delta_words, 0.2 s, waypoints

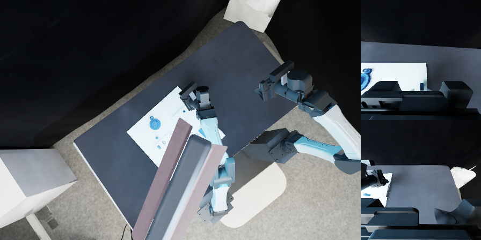R 371 843 266, -44 67 59, 80 0 60, 74. L 41 1026 245, -50 69 53, 73 1 68, 35. Camera 1075, 0 99 13, 100 0 0

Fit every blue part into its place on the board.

R right 0 L up 4 away 5 tipaway 3 ccw 1 tipleft 1 close 1
